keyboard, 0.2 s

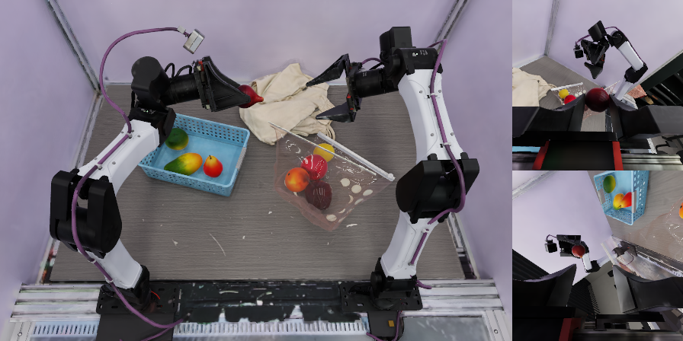R 142 599 554, -88 45 17, 33 82 -47, 78. L -26 566 540, 98 -12 16, 7 -55 -83, 49. Camera 943, 0 86 52, 100 0 0

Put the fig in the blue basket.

R> d10 f20 w4 i1 e1 l5 L> a5 f23 w7 q2 j5 x22
